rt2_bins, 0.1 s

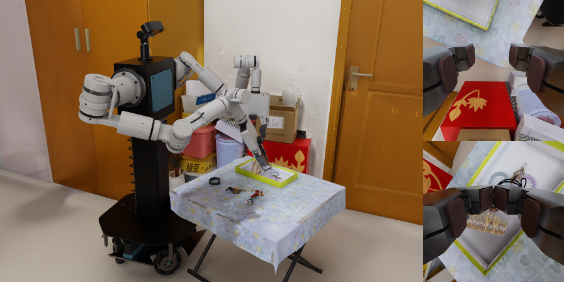R 572 177 62, 36 36 -86, 25 -93 -28, 14. L 457 340 111, 0 0 -100, -100 2 0, 71. Camera 946 -1676 873, -32 88 -34, 94 34 0

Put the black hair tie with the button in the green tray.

0 129 129 119 128 128 128 220 128 128 128 128 128 128 78
